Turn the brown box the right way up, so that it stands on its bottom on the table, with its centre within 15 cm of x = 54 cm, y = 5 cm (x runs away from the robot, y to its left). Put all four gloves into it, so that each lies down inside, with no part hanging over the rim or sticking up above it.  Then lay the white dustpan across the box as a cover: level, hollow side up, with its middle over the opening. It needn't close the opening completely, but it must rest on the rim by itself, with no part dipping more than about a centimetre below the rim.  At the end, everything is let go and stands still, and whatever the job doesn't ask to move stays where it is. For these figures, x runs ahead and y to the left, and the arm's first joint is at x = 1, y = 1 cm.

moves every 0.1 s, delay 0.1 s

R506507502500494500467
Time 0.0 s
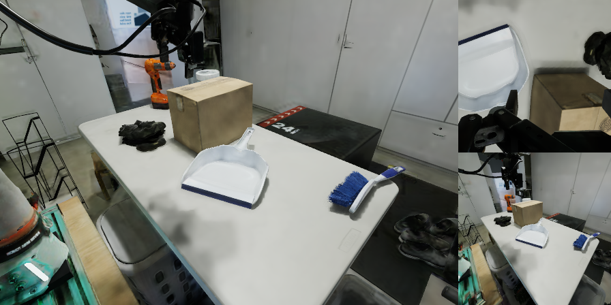C533 R467535388482596521428473564089e372474321

R512513504500488500467
R526529509499474501469
R540542514499464501479
R553551519498456501488
R561556523498452501500
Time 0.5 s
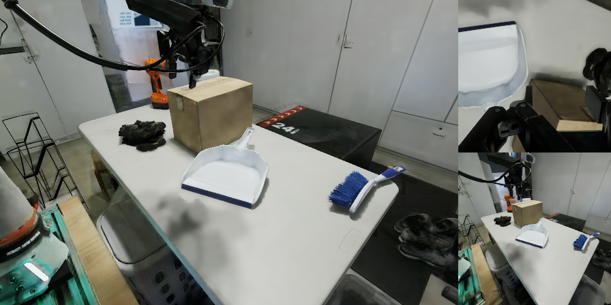C533 R471543389477596516414472543057e378474327

R565557525498449501500
R566556526498448501500
R565554526498448502500
R564553525498448502500
R563552523498448502500
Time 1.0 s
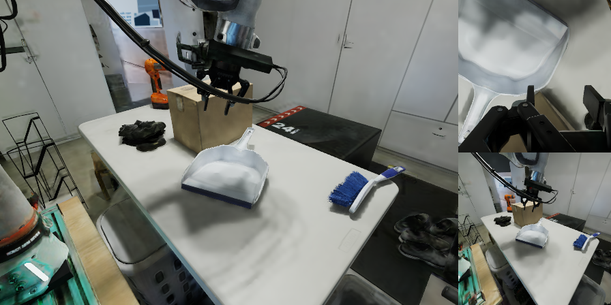C533 R490566397472596497405472484056e401480350

R563551521498448501500
R564550518497448501500
R565550518498449500500
R557541516498458500500
R548532513499467500500
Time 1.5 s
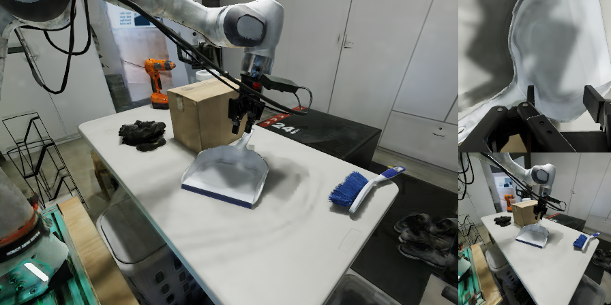C533 R508587404478595478434469432056e417495366

R534516508499479499500
R524504505500488499500
R516496503501494498500
R511492501501496498500
R509493500
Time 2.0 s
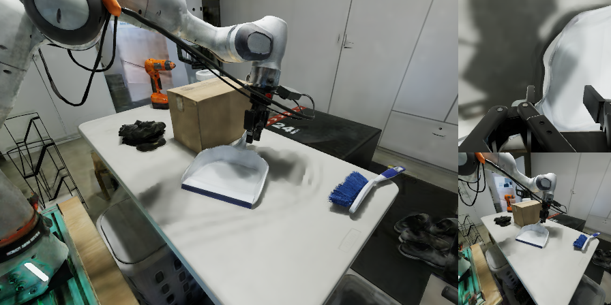C533 R516595407482595473451468419056e424504371

R507495500
R505496500
R503498500
hold
hold
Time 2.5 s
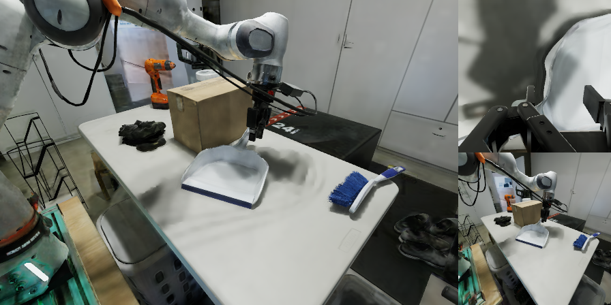C533 R518593407484595473452469418056e424504371

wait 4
R499511500
R497522500
R495532497
R493539493
R492537491
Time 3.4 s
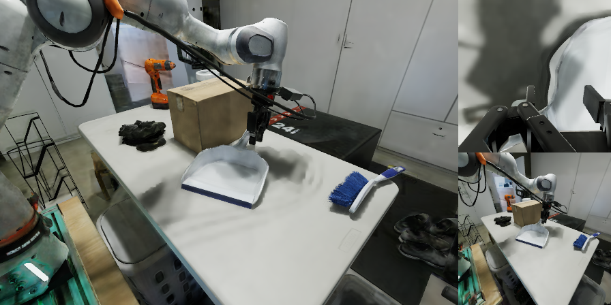C533 R518598407485595473453469418056e425505371

R492532490
R492524492
R493518493
R494511495500501500460
R495506497500501500460
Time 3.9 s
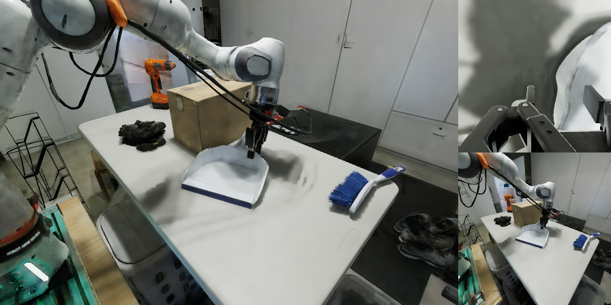C533 R517608405484595473453469418055e425506372

R495503498500501500460
R496501498500501500460
R496501498500501500465
R496501498500501500474
R497501498500501500483
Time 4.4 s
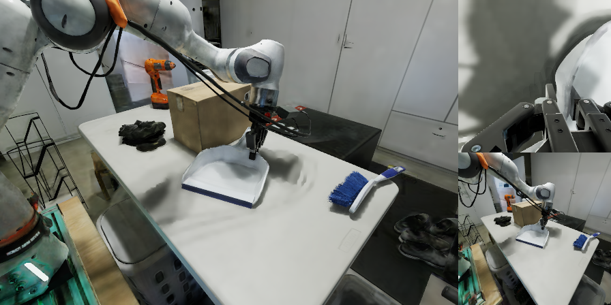C533 R517609405484595473453468418013e425506372

R497501498500501500492
R497500498500502500493
R497500498500502500493
R497500498500501500493
R497500498
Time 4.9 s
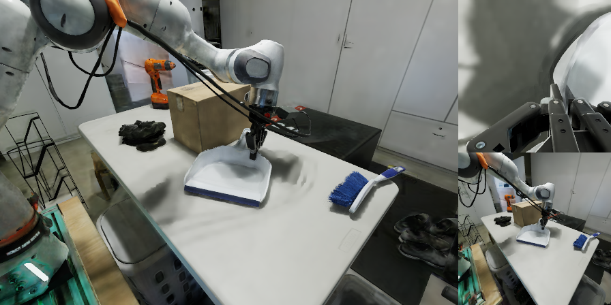C533 R517609405485595473452469418007e425506371

R497500499
R497500499
hold
hold
hold
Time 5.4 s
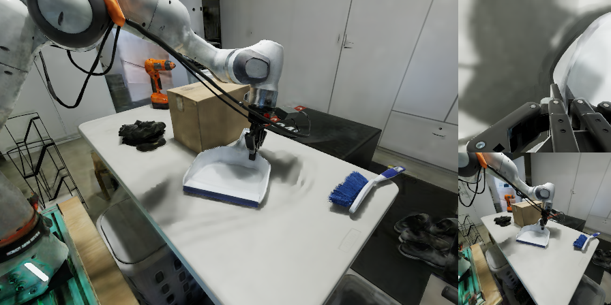C533 R516609404484595473452469418007e424505371

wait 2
R500494500
R500488498
R501479490500502501494
R502470482500504500494
R505471463500510500494
R506475447500515501494
R506483435501518501494
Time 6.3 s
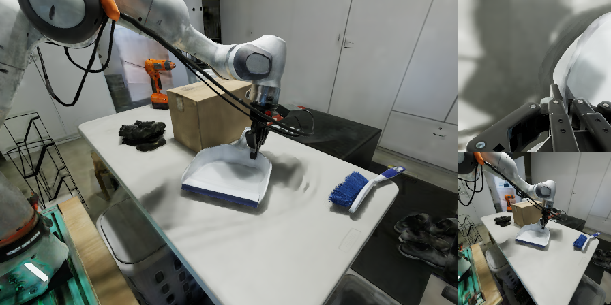C533 R517605398484595473447469421007e424503369

R506489431501521501494
R505492433502522501494
R505493437503522500494
R506494440503522500494
R508494441503522499494
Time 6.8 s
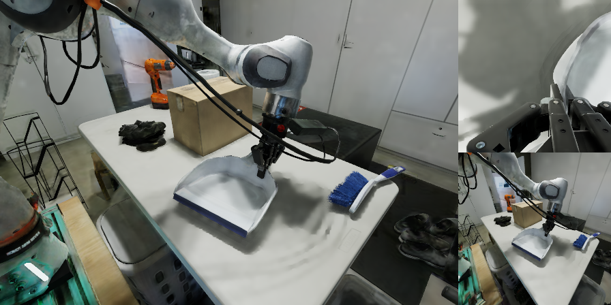C533 R520603370476594476430466437007e425499360

R509497452503519499494
R509500463504515499494
R507505482503510498494
R507509496503506498494
R507510505502503498494
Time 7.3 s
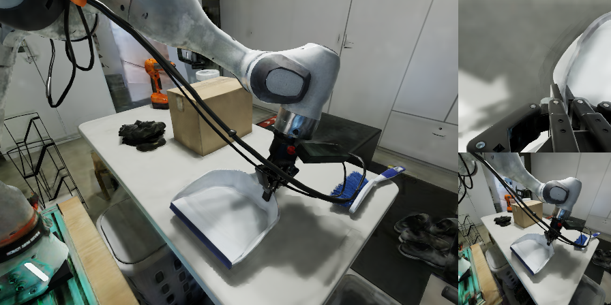C533 R520605352471594482419466452007e427498354

R508509508502501498494
R509508507
R510508507
R510506506502501498539
R511503506502501498539
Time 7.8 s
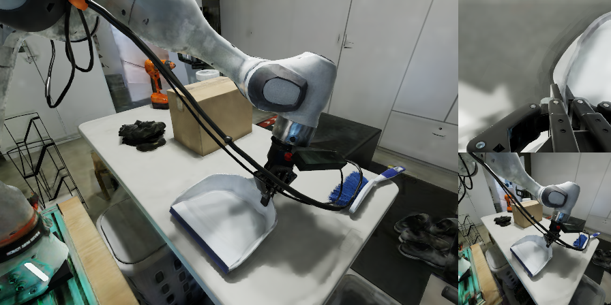C533 R519609352471594483418467453008e428498354

R511501506502501498537
R511500506502501498528
R511500506502501498520
R511500506502501498511
R511500505
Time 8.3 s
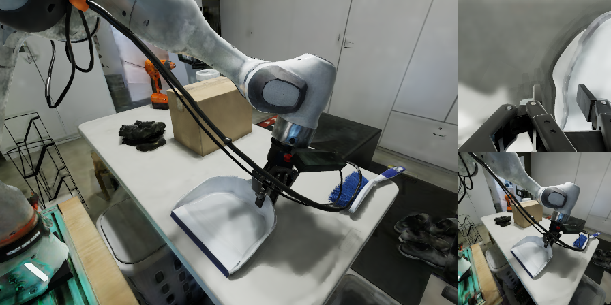C533 R520609352472594484418467453044e428498354

R509500503
R508500501
R506501500
R503501498
R501500498
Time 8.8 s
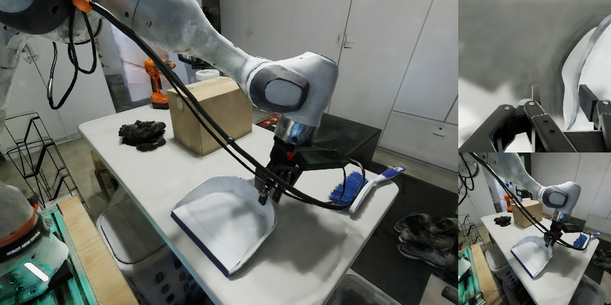C533 R522609354473595485417469454046e428499354

hold
R498499499
R498498500
R497498500
R497498500
R497498500
R497498500
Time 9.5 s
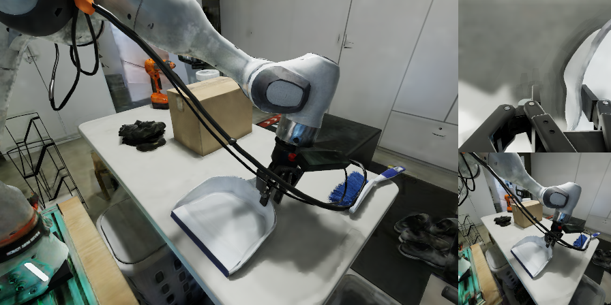C533 R523610353473595484417469454046e429500355

R498498500
R499499500
hold
hold
R501490502
R504482503
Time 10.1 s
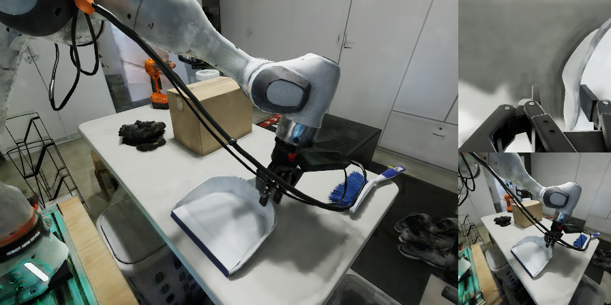C533 R522609353473595484417469454046e429500355

R508463508
R511447512500501499500
R503437523500505497500
R495434533499509495500
R481437545498514492500
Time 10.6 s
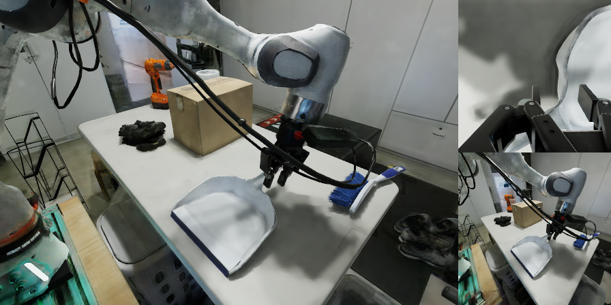C533 R525595357473595486416470454046e427498354

R470440555497518491500
R463443559497520490500
R457445557496520490500
R456447553496521490500
R456448550495521489500
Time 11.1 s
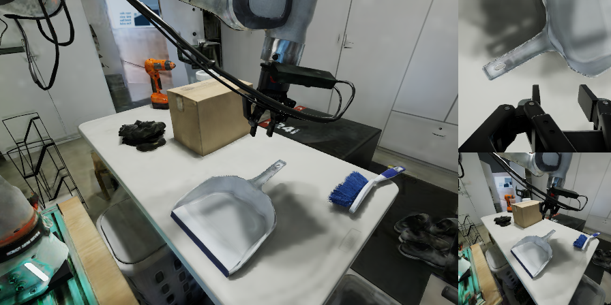C533 R517571380481598491406479473046e415488354

R456450549495521489500
R457453550495521489500
R458463554495522488540
R460473557495523487540
R461488563495525486540
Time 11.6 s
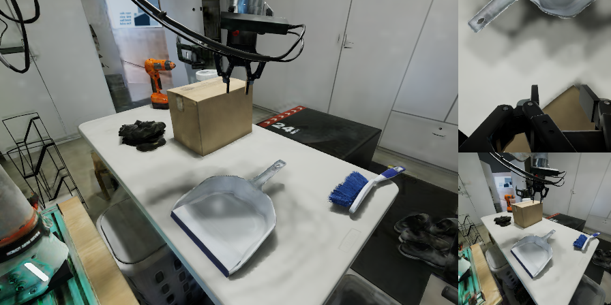C533 R502551403491599493400490498052e402481353

R462499567495526485532
R465507571495526484524
R467510573495526484515
R470511575496526483507
R473510576496527482500
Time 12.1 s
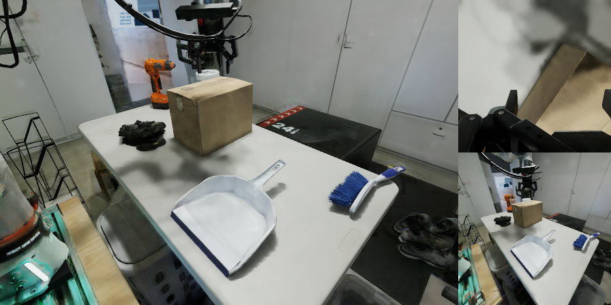C533 R485548430501599489404504528089e395480357

R477512579496527482500
R479514581496526482500
R481521581496526482500
R482527580495525483500
R488527566495521485500
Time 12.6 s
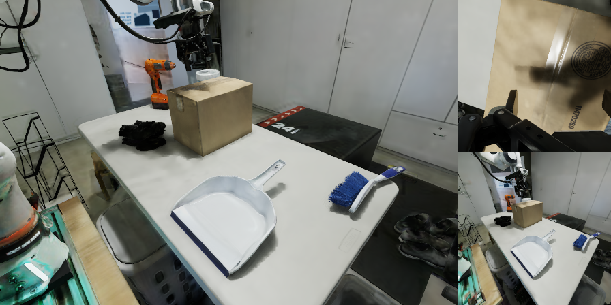C533 R470552458513598485419520556089e394485369

R493523553496517487500
R502515533497511490500
R508506517497507492500
R511500507498504494500
R510497503498503495500
